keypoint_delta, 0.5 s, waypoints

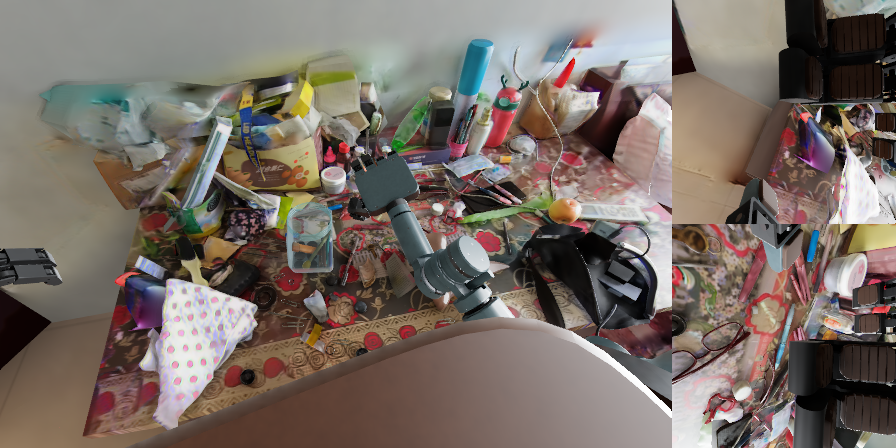R 77 525 545, 15 93 34, -9 36 -93, 72, tips -76 -65 115, -91 -147 119, -70 -162 116, -14 -81 61, 5 -92 54. L -483 414 198, -17 96 20, 48 -10 87, 114, tips -78 57 118, -104 184 107, -80 198 103, -12 82 60, 8 92 53. Base. Head -22 49. Camera 627, 0 76 65, 100 0 0

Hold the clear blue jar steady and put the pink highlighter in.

R503541494526514478517497464t501500500i501501500m500501500r500500501l500500499 L499498502504501502502502493t500501500i500500500m500500500r500500501l500500500 B500500500 E501500
